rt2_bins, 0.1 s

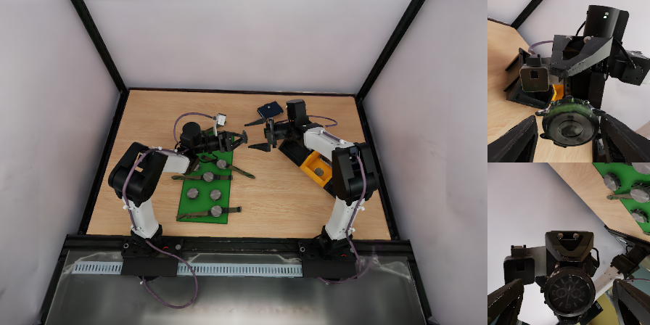R 354 -22 196, -5 97 -23, -71 -19 -67, 73. L 342 3 200, 25 -97 -2, -63 -18 76, 52. Camera -203 19 972, 50 -2 -87, 1 -100 3

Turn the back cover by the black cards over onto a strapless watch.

0 126 112 124 113 126 118 51 130 131 124 136 131 133 151
